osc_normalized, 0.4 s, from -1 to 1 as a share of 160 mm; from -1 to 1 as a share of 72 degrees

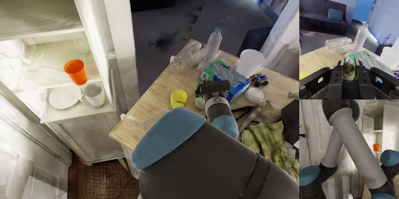R 545 -391 189, 85 -40 -35, -32 -91 26, 18. Camera 149 -4 793, 54 -17 -82, -32 -95 -1

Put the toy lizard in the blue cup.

[0.004, 0.001, -0.129, 0.000, 0.000, 0.000, 1.00]
